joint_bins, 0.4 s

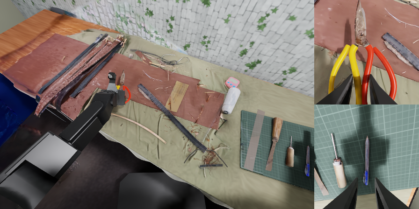R joints -13 76 64 -60 -107 -2 40, 314 -645 87, 0 0 -100, -50 -86 0, 27. L joints 17 -23 -36 79 33 23 -39, 606 208 92, 66 -6 -75, -8 -100 1, 27. Torso joints 0. Base. Camera 216 25 665, 50 0 -86, -2 -100 0

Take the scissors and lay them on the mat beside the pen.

128 128 128 128 128 128 128 79 127 128 128 129 128 128 128 0 128 128 128 128
